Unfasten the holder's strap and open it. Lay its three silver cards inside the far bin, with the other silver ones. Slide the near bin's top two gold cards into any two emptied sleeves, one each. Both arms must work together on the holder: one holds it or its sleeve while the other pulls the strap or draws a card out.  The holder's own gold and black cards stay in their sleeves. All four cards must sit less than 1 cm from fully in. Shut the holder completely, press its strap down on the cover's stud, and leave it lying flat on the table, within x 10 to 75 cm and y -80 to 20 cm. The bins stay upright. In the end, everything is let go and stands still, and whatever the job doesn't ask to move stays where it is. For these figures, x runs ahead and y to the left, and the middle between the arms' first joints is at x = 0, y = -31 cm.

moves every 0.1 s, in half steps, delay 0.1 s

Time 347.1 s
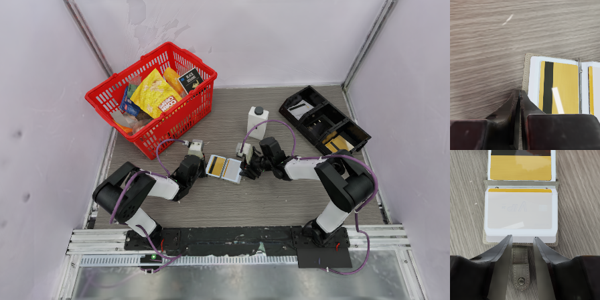C561 R508734356421556524528499596028 L472736367524549584597484481000

L499506496
L499506496
L498506497
R494502502 L498506497
R490502503 L498506497
R485502504 L498506497
R481502507 L499506496
R477502510 L499506496
R474502512 L499506496
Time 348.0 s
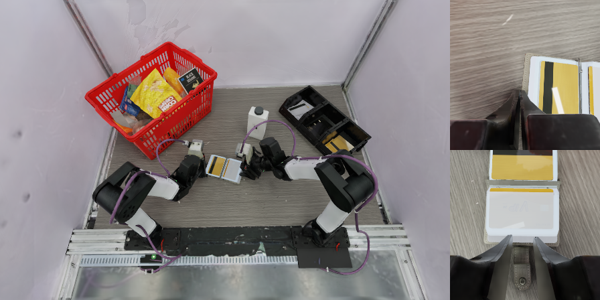C561 R508734355421556523528499596028 L472736367524549584597484481000

R475500514 L498506497
R478498517 L498506497
R483496518 L498506497
R483496518 L499506496
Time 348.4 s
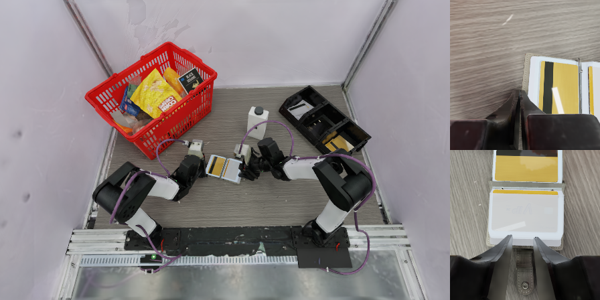C561 R507735355421557522527500596028 L472736367524549584597484481000

R483496518 L499506496
R483496518 L499506496
R487496515 L498506497
R490498513 L498506497
R495498509 L498506497
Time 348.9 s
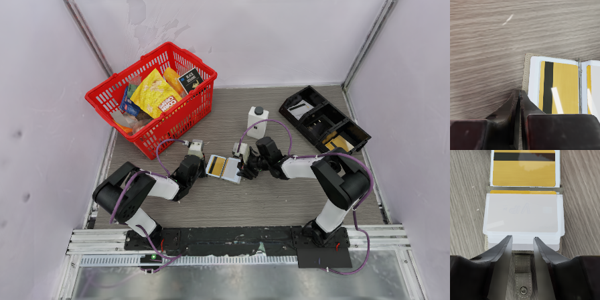C561 R505735356421557523528500596028 L472736367524549584597484481000

R498498507 L498506497
R498498507 L499506496
R496498505 L499506496
R492492509 L499506496
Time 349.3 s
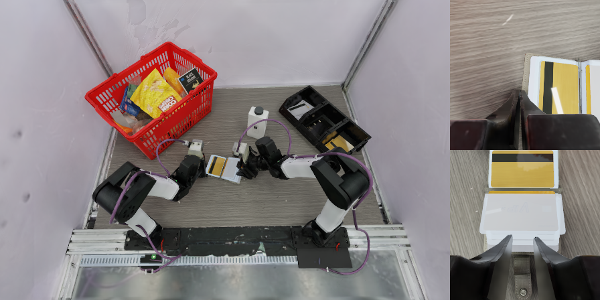C561 R505735356421557524529500596028 L472736367524549584597484481000

R484488512 L498506497
R478476514 L498506497
R476468511 L499506496
R467452510 L501506494
R471450502 L501506494
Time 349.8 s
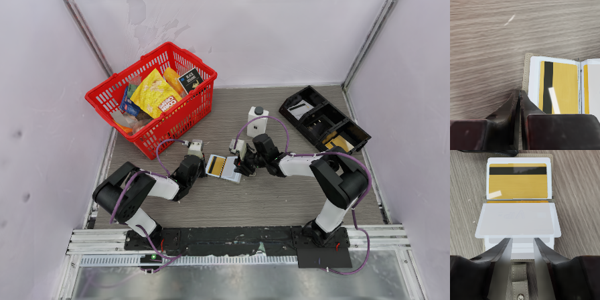C561 R501731359420555525529497596028 L472736368523549584597485482000

R469460499495500496500 L496488485
R464464500492500496500 L491472479
R460478501491500495500 L477460454
R458498502489500493500 L465450441
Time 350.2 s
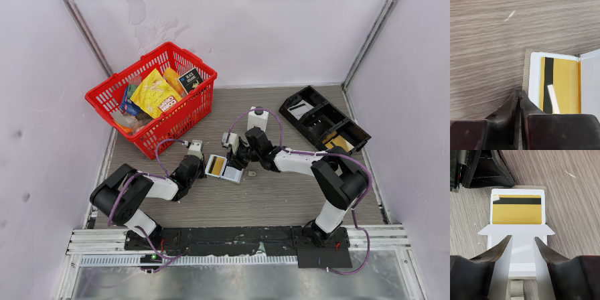C561 R492721362418552526528495596028 L470736364524553581597486481000

R475518497488502491500 L471448456506498498500
R479530493488502491500 L473442462511496494500
R479530496491502492500 L471446459511496494500
R474522502492502493500 L463452453511496494500
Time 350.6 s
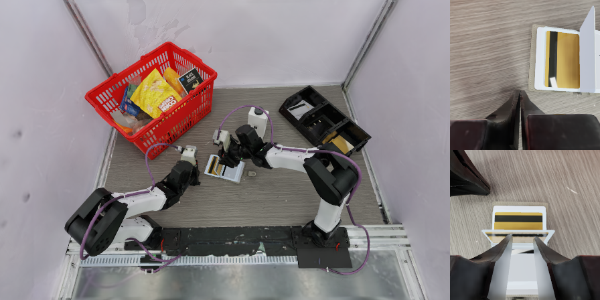C561 R486723363419554525527497596028 L465733355524555580597487480000

R468528504494502495500 L475454474512494493500
R466536506495502496500 L488464497511494494500
R487512500495502496500 L497476510508492497500
R505480494 L499478516509492495500
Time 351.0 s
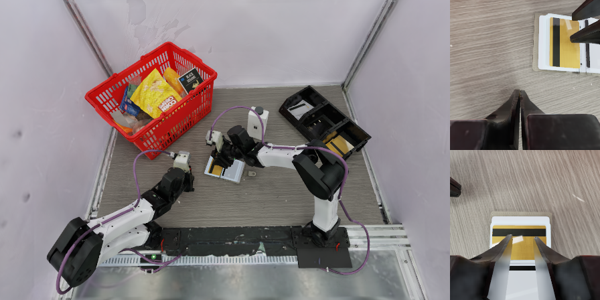C561 R481728364421556524528498596028 L461730348525554580597487479000

R542458485 L504466522514492492500
R571454478 L508456527519492488500
R580458473 L508456527519492488500
R598482467 L510460525517494489500
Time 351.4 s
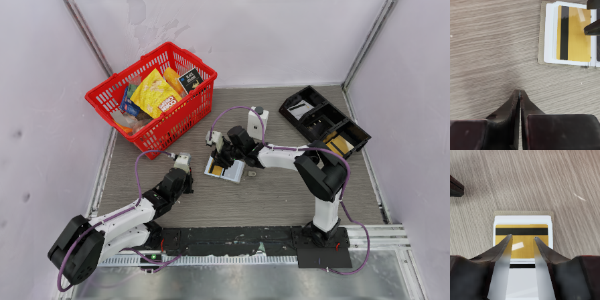C561 R484723363420555526529497596028 L460731348523555580597488481000

R603504466495496496500 L510468520512498493500
R610520456494494495500 L508480514506500495500
R583514461495492496500 L506486508
R573518461496492498500 L505490506
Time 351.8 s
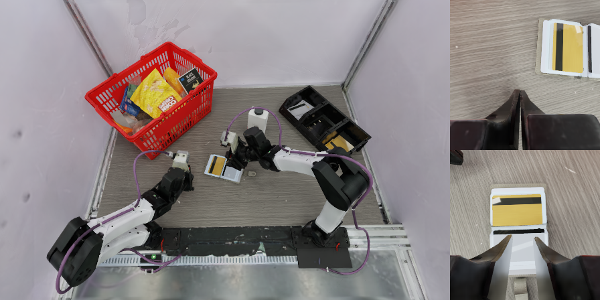C561 R498724361422556528532498595028 L461728350523551583597486482000

R569528462497490500500 L505492504
R566554461497490500500 L505494504
R554560471498492501500 L504498499
R527536482502492503500
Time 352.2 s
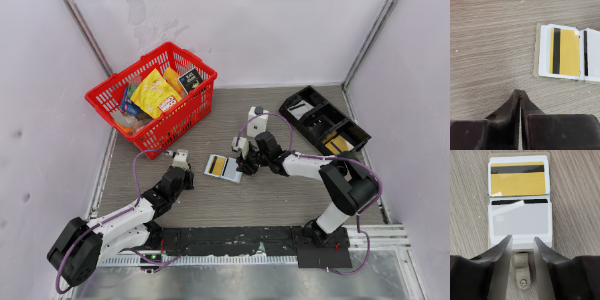C561 R507730357423558526532500595028 L461726351523550584597485482000

R510518487504490505500 L502504496
R509508488502492503500 L500504497
R511508484500492503500 L500504497
R514512482497494500500 L500504497
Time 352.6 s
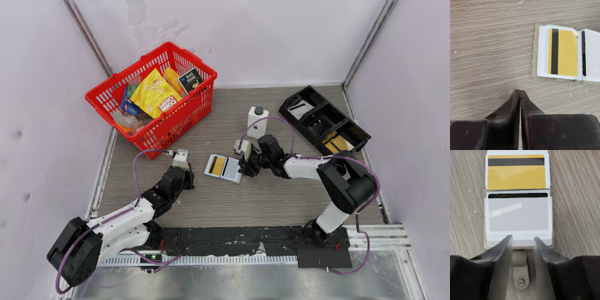C561 R507731358421556527530497595028 L462726351524550583597485481000

R515514481496494501500 L499504498
R514512482494494499500 L514506525
R507504489 L527508548
R502498496 L536504563
